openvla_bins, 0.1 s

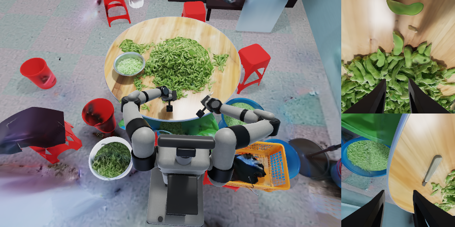R 270 -50 1274, 25 13 96, -69 -67 27, 34. L -9 -114 1360, 1 7 100, -100 3 1, 27. Camera 1219, 0 -47 -88

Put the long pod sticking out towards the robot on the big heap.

128 128 128 128 128 128 102 128 130 131 126 129 132 82
